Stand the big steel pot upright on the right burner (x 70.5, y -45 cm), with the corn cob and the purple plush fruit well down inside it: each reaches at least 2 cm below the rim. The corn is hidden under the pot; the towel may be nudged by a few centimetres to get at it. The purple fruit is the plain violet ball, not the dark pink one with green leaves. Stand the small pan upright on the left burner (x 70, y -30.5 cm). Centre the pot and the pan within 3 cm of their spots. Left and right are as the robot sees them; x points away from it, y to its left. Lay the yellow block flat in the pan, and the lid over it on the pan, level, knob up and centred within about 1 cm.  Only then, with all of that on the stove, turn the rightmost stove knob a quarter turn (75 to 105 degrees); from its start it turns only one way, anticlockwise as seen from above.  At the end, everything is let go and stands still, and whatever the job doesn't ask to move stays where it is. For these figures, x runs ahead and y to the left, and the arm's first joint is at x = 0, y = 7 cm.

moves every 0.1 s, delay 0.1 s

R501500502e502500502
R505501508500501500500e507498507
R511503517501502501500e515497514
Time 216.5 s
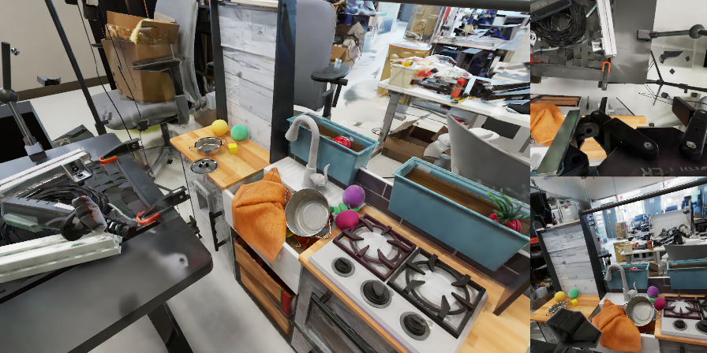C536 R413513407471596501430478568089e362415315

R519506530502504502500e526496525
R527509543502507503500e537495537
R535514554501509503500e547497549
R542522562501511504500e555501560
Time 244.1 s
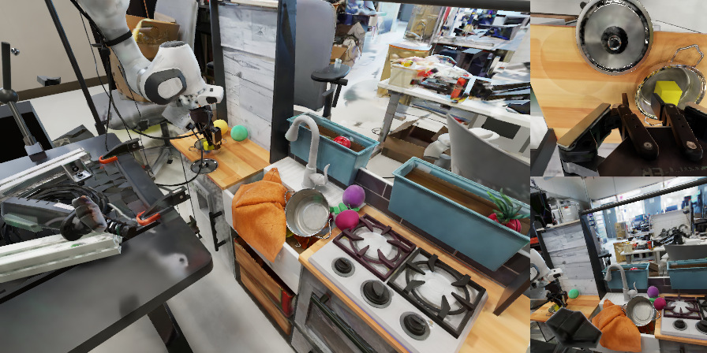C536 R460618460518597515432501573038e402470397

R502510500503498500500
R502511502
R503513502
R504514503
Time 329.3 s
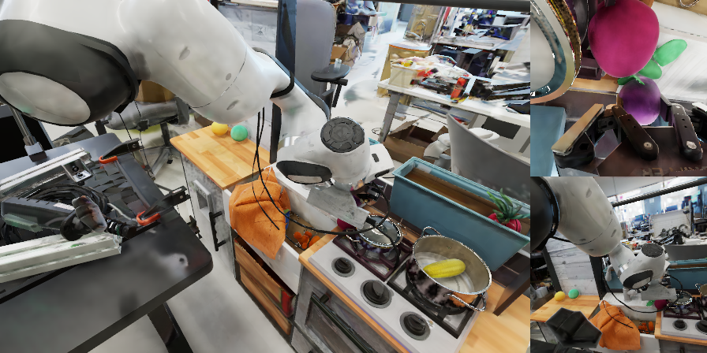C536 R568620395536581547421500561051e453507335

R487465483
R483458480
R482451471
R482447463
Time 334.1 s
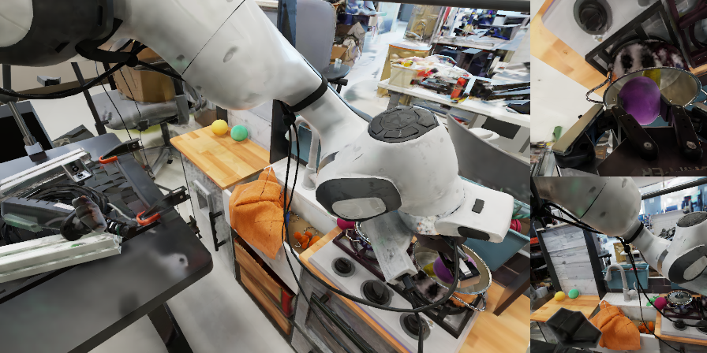C536 R591603326555583502497500600051e454501332

R503495501
R501498500
hold
R498501499
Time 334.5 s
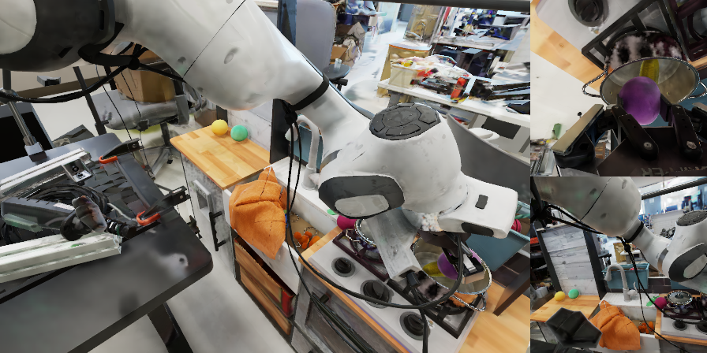C536 R593602327557582502497499600051e454502332

R498501499
R498501500
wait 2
R499500500499500501514
R499500500499500501513
R499500500499500501513
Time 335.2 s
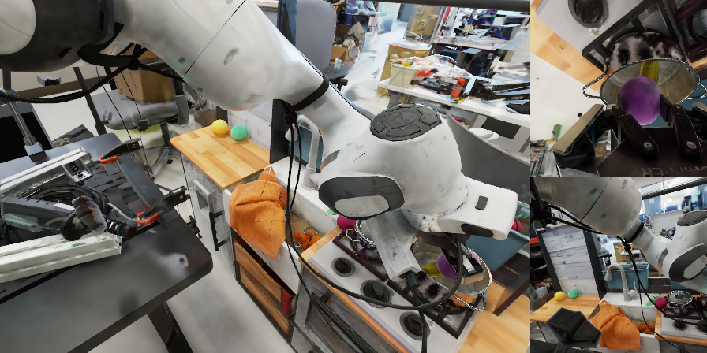C536 R593602327556583503497499600053e454502332

R500499499499500500508
hold
hold
hold
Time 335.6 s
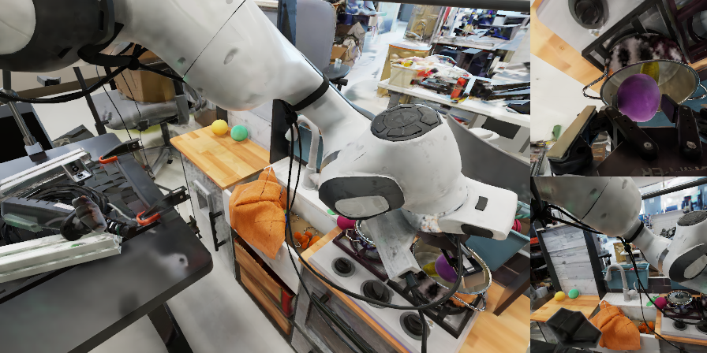C536 R593602327556583503497499600064e454502332

hold
hold
hold
hold
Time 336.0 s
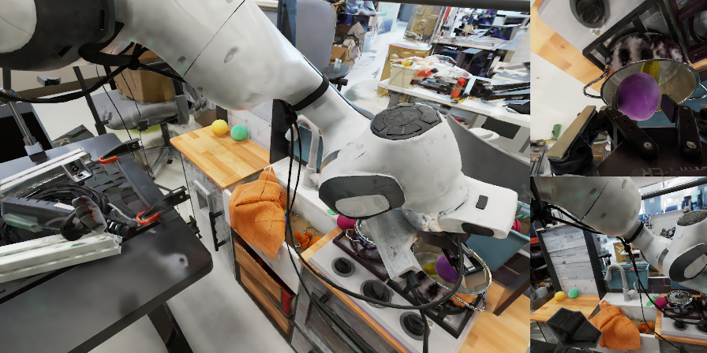C536 R593602327556583502497500600064e454502332

R495485499
R491470499
R480462493
R468460487
R456474481
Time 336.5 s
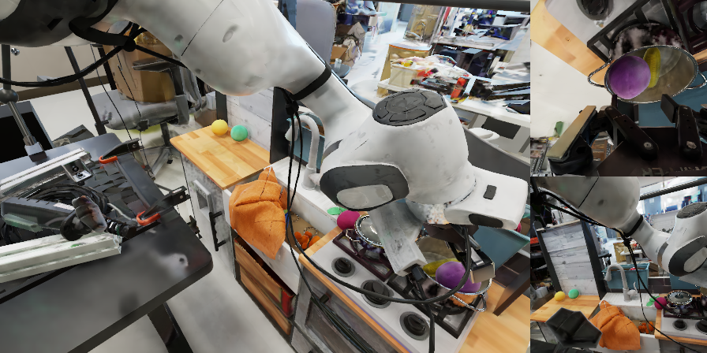C536 R593596325557582501498500600064e454496331

R448489477
R447499477
R448509478501501503500
R454512482502503504500
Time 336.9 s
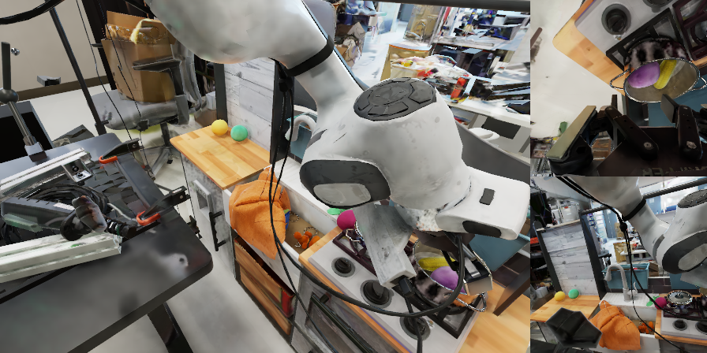C536 R583593317557582501499500600064e453482327

R464508490502502503500
R473507496504507505500
R479507498506512506500
R483509499507515508500
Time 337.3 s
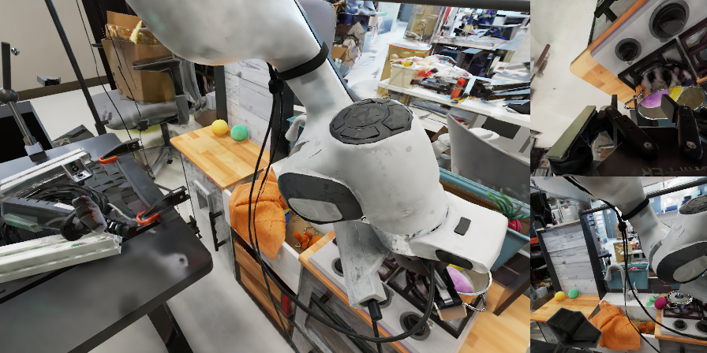C536 R574598311553585500505497600064e453478324

R486510500507515508500
R489509501506514507500
R492509501505512506500
R495509501505511505500
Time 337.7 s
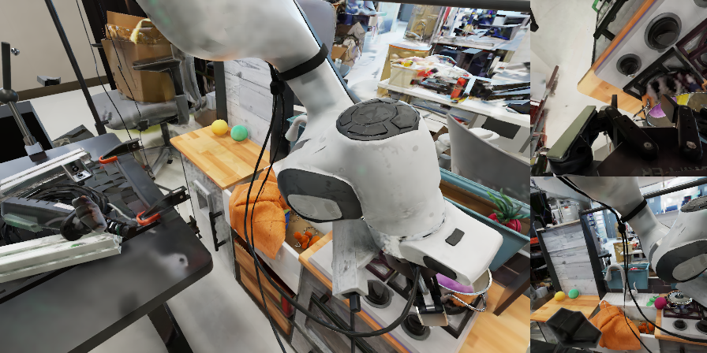C536 R570601310546589498519492598064e452478328

R497510500504510504500
R499512500504509504500
R500513500504509504500
R502511501503507502500
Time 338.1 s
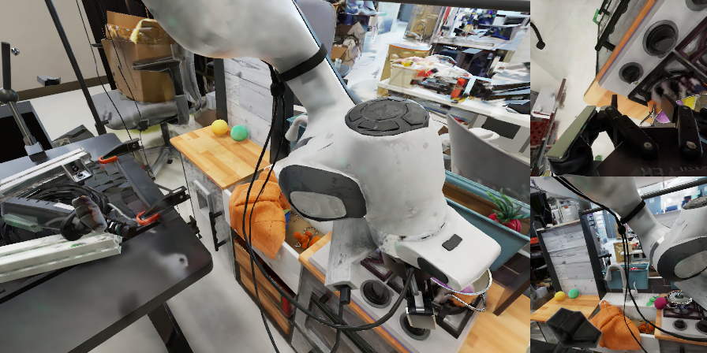C536 R568603310541591497529490595064e452478331

R504508502502504501500
R504506503
R504505503
R504504502
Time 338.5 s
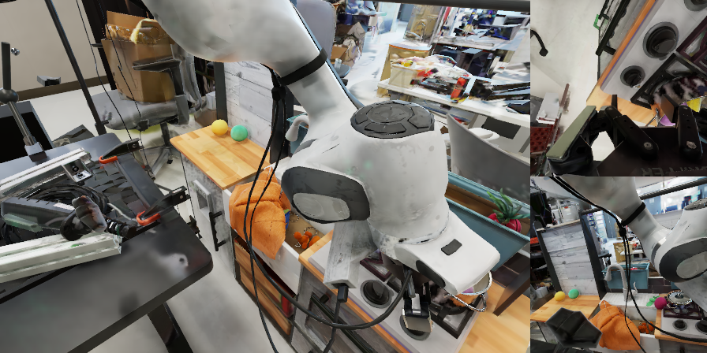C536 R568604310539592497532490594064e453479332

R504504502
R503504502
R503503502
R502502501
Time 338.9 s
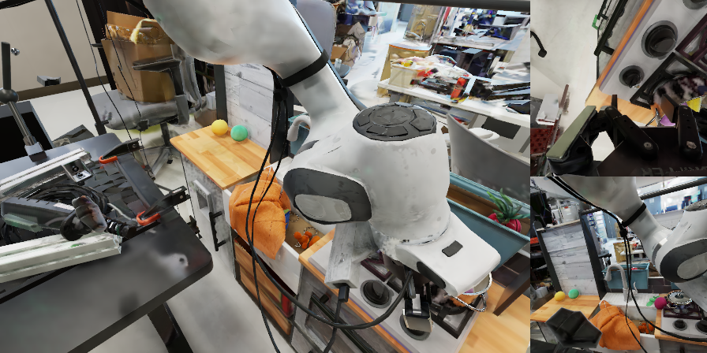C536 R568605310539592497533489594064e453480332

hold
hold
hold
hold
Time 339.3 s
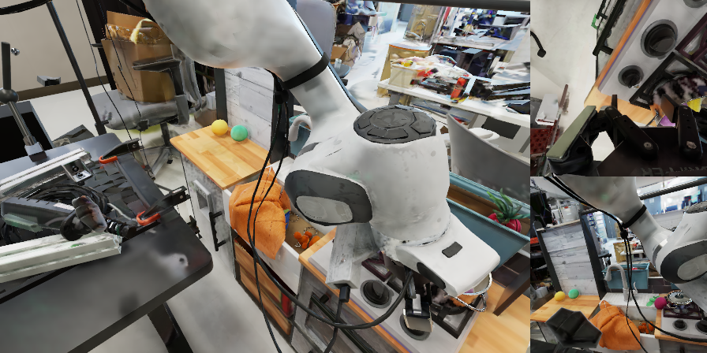C536 R569605310539592497533489594064e453482332

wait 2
R502508500500500500466
R505516499500500500466
R509522499500500500468
R511525498500500499478
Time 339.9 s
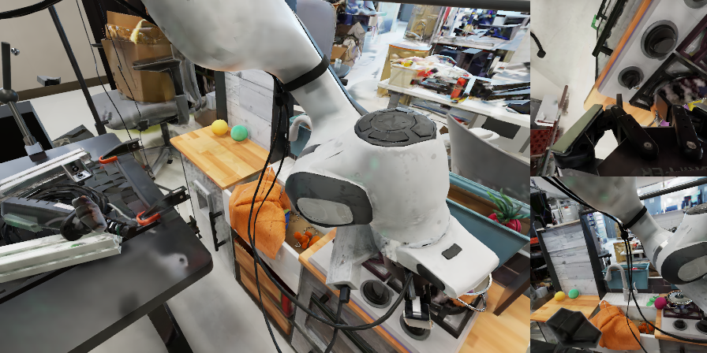C536 R569607311539592497533489594048e453483332

R511522497500500499487
R511519497
R511515496
R510512496
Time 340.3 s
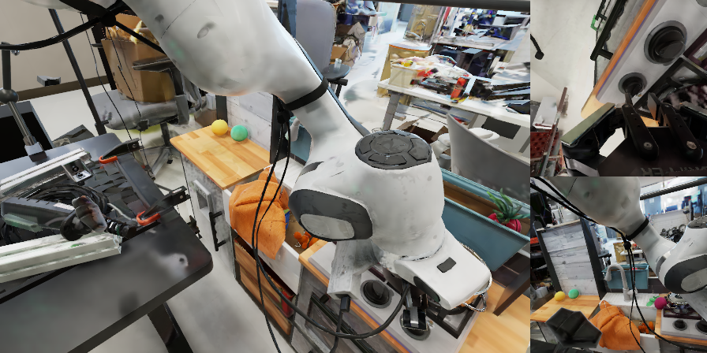C536 R571613311539592497534489593030e454490332

R508507496
R508507496
R507507496
R507509496
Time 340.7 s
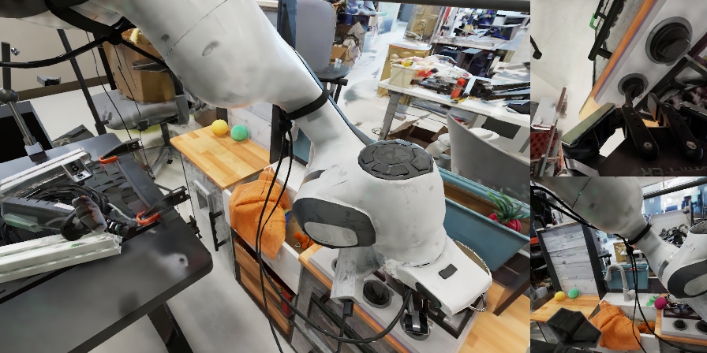C536 R572616311539592498534488593030e454494332

R506509496
R505507496
R504504495
R504502495
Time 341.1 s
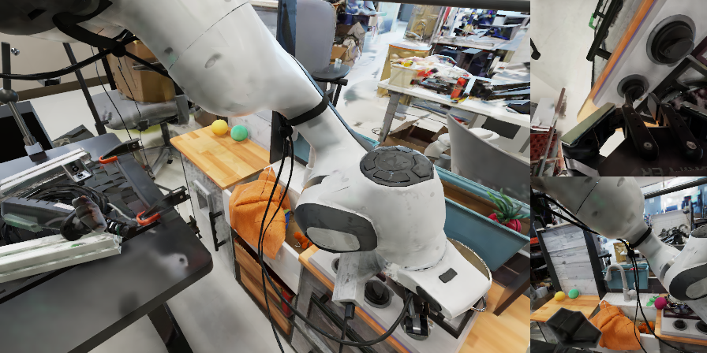C536 R573618311539592498534488593030e454497331

R503501495
R502501496
R501501498
hold
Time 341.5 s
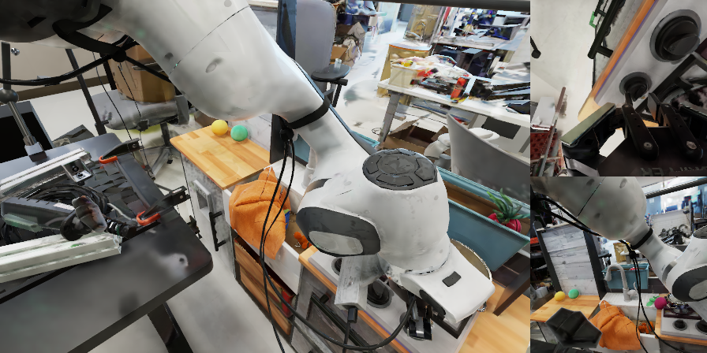C536 R574618310539592497534488593030e454498331

hold
R500500502
hold
hold
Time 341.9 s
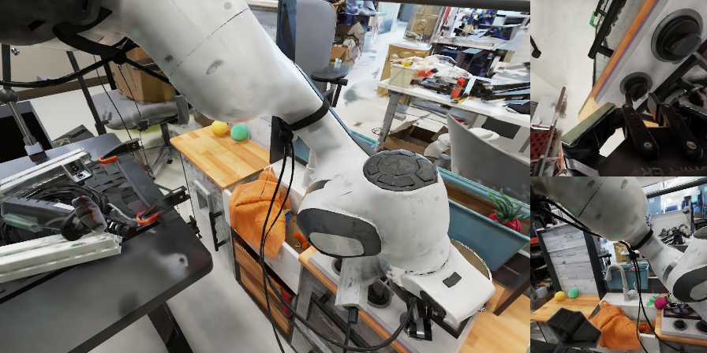C536 R574618310539592497533489594030e454498330

R500500500500500500470
R500500500500500500470
R500500500500500500472
R500500500500500500482
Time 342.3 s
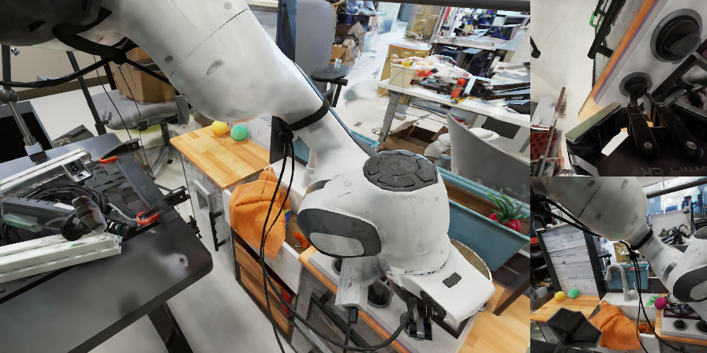C536 R574618310539592497533488594014e454498330

R499500502500500500491
R500500500
hold
hold
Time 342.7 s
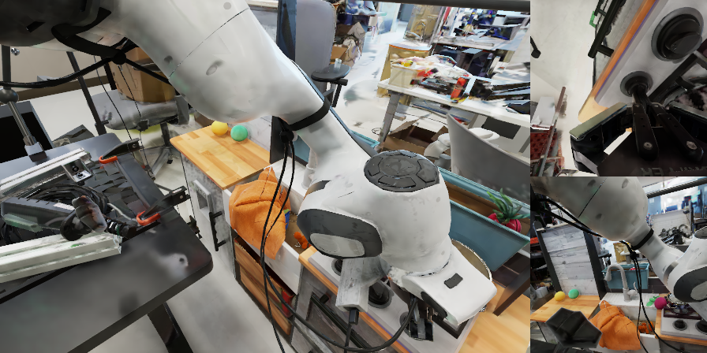C536 R574618309539592497534488593007e454498330

R500500500500500500514
R500500501499492501500
R500501502497485501500
R500500501497478501492
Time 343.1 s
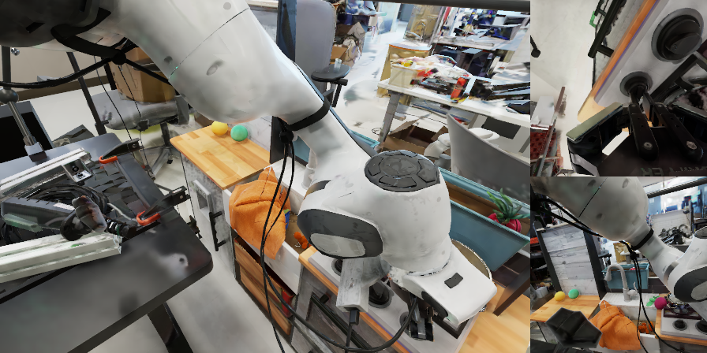C536 R574618310539592498531489594018e454498329

R500500500497475501486
R499499501497473501488
R498499502497473501500
R498499502496472500500
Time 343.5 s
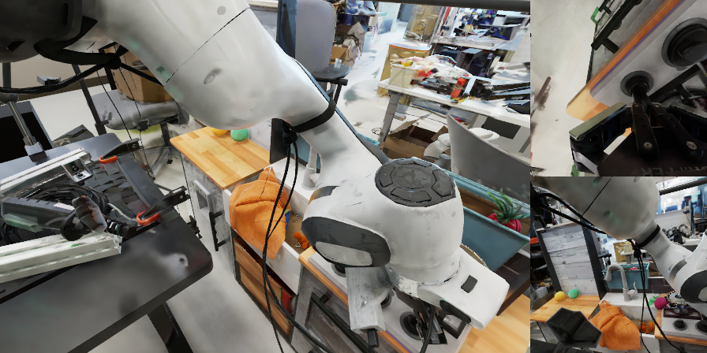C536 R575619310538592504509492599008e454499324

R498500502495472500500
R498500501495472500500
R498500501495472499500
R498500501496471499500
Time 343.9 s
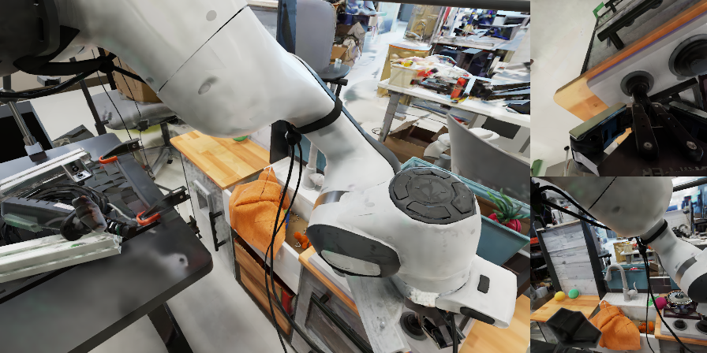C536 R575618310537593510487495599008e454499320

R498500500496471499500
R499500500496471499500
R499501500496472498500
R500502500496472497500
